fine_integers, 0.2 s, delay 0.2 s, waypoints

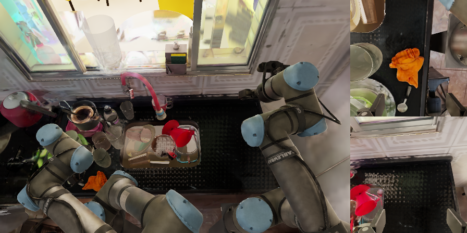R 405 -339 504, 48 6 -88, -2 -100 -7, 88. L 199 392 277, -9 -1 -100, -99 -5 9, 88. Camera -115 -31 1179, 55 1 -84, -2 -100 -2
40487,-33885,50353,-29798,613,-7537,8759,19854,39247,27685,22304,-21159,-895,8760

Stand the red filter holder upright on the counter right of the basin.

46716,-26746,43304,-28078,1918,-7017,8760,19855,39261,27702,22329,-21156,-907,8760
